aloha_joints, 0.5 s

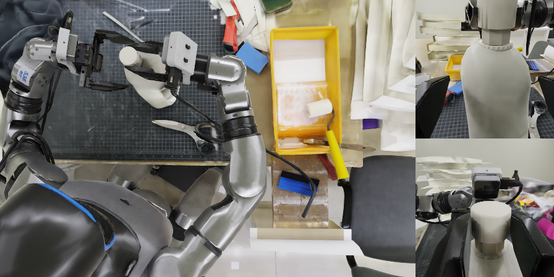R joints -87 -25 66 38 85 -7 71, 275 112 233, -38 92 10, 93 38 0, 30. L joints -11 56 18 -10 -55 20 -63, 264 141 179, 38 -92 2, -92 -38 2, 82. Camera 230 -93 698, -2 5 -100, 50 -86 -5
[-0.199, 0.975, 0.321, -0.179, -0.965, 0.342, -1.104, 1.00, -1.522, -0.440, 1.147, 0.667, 1.482, -0.130, 1.243, 0.37]

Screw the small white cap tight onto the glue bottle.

[-0.302, 0.936, 0.208, -0.241, -0.936, 0.390, -0.976, 1.00, -1.478, -0.426, 1.176, 0.677, 1.453, -0.180, 1.233, 0.00]
